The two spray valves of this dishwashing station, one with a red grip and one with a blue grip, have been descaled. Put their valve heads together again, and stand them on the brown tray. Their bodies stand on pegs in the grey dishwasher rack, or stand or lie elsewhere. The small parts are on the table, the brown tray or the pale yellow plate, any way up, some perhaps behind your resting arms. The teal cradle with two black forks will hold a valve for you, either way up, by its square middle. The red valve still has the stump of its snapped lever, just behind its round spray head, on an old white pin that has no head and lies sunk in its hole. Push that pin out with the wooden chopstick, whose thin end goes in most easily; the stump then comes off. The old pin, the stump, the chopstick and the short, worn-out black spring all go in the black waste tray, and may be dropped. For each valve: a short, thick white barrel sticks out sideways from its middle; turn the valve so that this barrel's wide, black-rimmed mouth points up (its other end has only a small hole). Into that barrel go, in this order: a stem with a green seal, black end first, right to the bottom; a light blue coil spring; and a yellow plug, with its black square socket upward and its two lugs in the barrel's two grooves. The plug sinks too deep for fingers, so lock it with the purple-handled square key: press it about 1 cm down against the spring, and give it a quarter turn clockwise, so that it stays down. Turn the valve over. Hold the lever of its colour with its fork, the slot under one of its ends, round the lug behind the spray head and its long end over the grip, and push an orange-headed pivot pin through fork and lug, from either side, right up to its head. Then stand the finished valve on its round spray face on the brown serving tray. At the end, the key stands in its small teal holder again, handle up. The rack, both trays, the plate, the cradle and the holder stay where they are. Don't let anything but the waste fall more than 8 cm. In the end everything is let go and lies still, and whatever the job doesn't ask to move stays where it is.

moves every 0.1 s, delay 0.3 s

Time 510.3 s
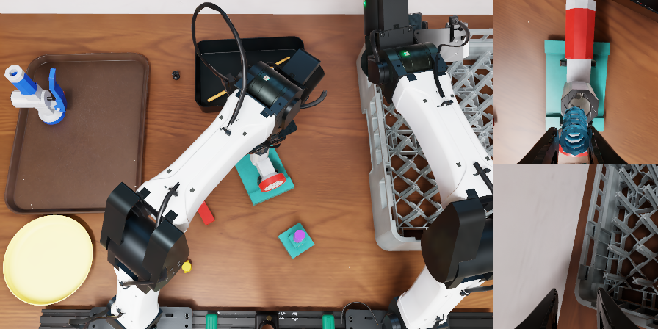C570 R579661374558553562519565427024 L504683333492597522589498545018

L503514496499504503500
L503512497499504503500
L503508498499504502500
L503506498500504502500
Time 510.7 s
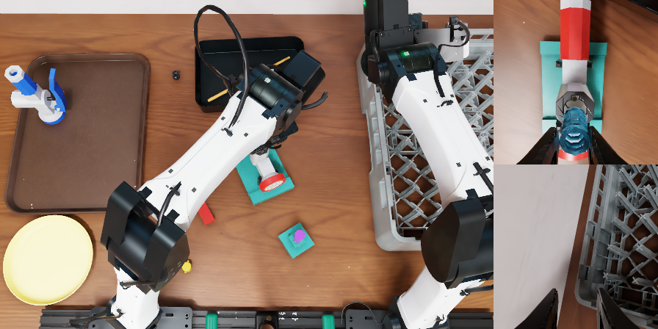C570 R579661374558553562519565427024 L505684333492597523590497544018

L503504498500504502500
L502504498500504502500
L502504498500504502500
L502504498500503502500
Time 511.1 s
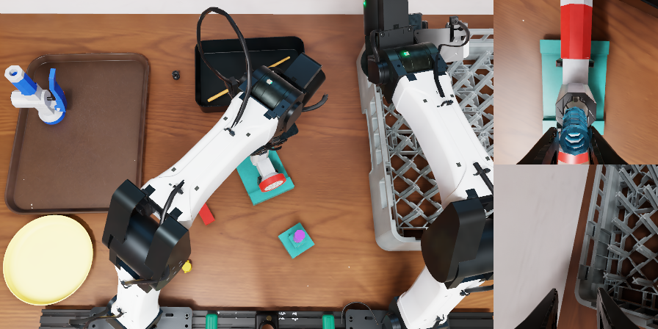C570 R579661374558553562519565427024 L505686333491597522590498543018

L501502499
hold
hold
hold
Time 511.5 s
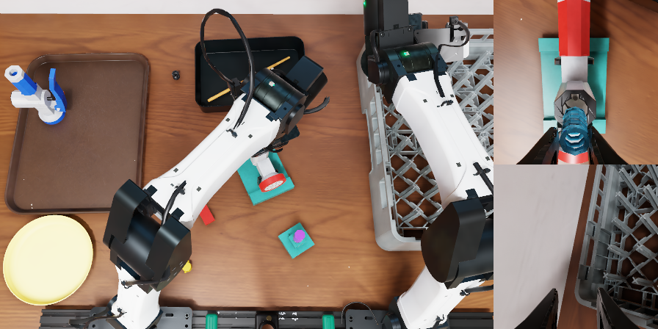C570 R579661374558553562519565427024 L506686333491597522591499541018

hold
hold
L500502500
L500503500
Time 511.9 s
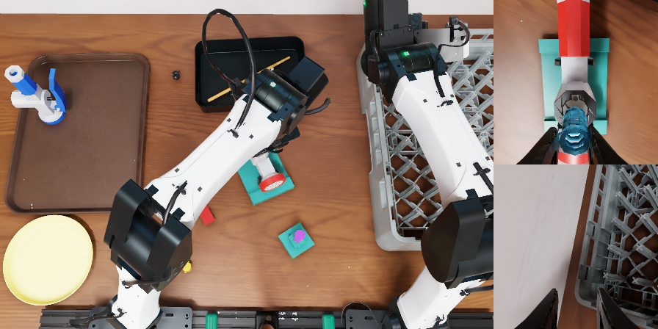C570 R579661374558553562519565427024 L506687333490597522592500540018

L500505500
L500505500
L500507500
L499508500
L499506499
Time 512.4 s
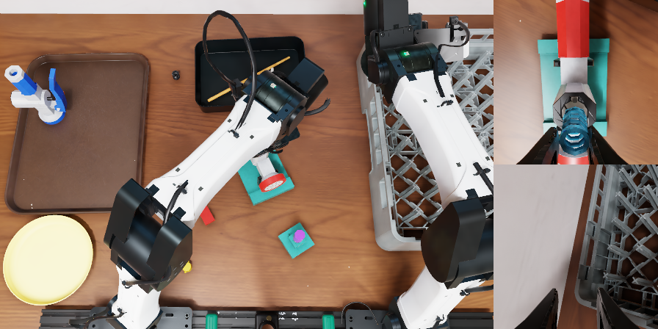C570 R579661374558553562519565427024 L506688333490597522592500540018

L499503499
hold
hold
hold
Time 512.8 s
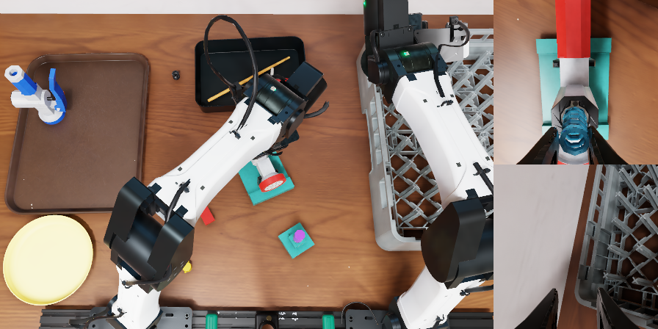C570 R579661374558553562519565427024 L506690333490597522592500540018

L501501499501500499500
L501502499
L500503498
L501502499
L501502499
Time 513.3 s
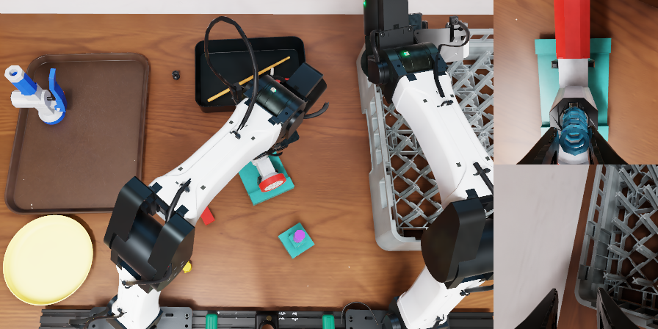C570 R579661374558553562519565427024 L506692333490597522592500540018

L501503499
L500502499
hold
L500498499
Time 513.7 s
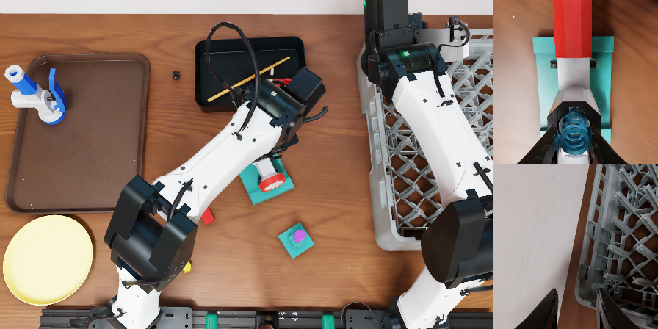C570 R579661374558553562519565427024 L506694333490597522592500540018

L500498499
L500498499
L500498499
L500497499
L500498499
L500498499
L500498499
L500498499
L500498499
